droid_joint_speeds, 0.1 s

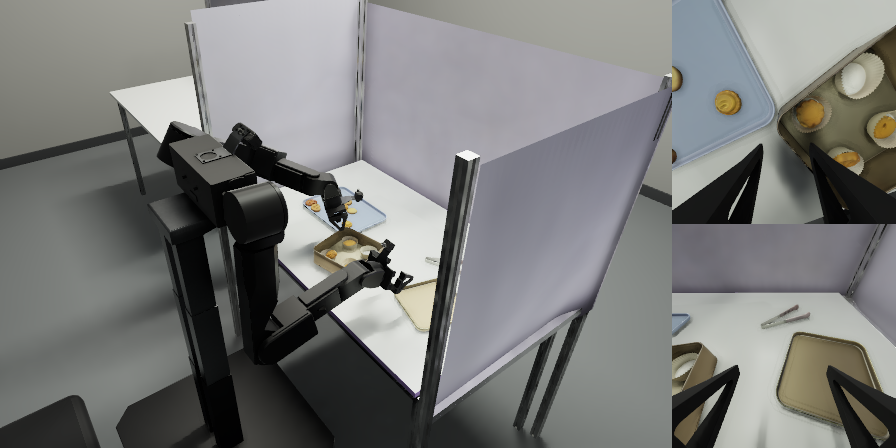R joints 4 5 -1 -105 -5 -1 31, 446 -225 106, 94 0 -35, 0 -100 0, 99. L joints 56 -30 -82 91 67 37 -66, 470 111 80, 21 -10 -97, -42 -91 0, 51. Camera -396 -1059 1075, 49 67 -56, 81 -59 0

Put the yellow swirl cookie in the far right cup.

[0.00, 0.00, 0.00, 0.00, 0.00, 0.00, 0.00, 0.01, 0.03, -0.02, 0.12, -0.41, 0.12, -0.23, 0.08, 0.48]
